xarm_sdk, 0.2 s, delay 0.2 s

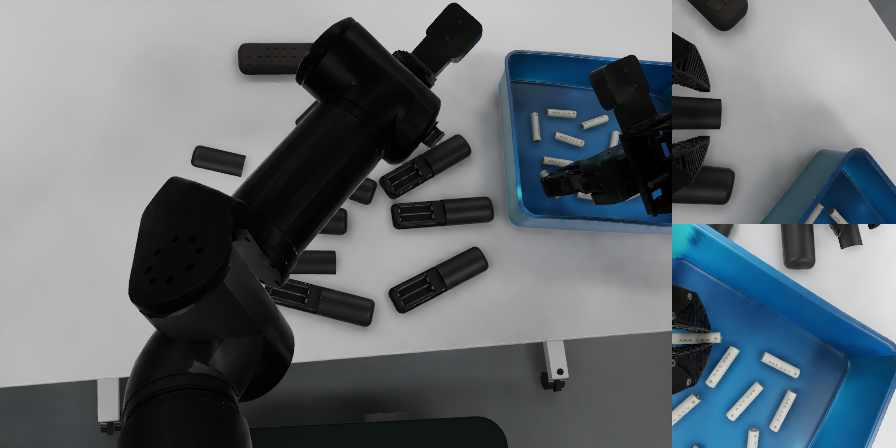R 504 -227 18, 31 14 -94, 42 -91 0, 10. L 598 -40 14, 35 -38 -86, -74 -67 0, 43. Camera 161 220 872, 31 -16 -94, -6 -99 14
right.set_servo_cartesian([503.6, -227.2, 17.9, -179.8, -19.9, 24.5])
right.set_gripper_position(86)
left.set_servo_cartesian([598.3, -40.2, 13.7, 179.9, -31.1, -47.7])
left.set_gripper_position(389)

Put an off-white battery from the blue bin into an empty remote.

right.set_servo_cartesian([497.5, -218.7, 98.3, -179.7, -20.1, 25.3])
right.set_gripper_position(16)
left.set_servo_cartesian([544.8, -20.2, 50.0, 179.5, -33.7, -50.9])
left.set_gripper_position(354)
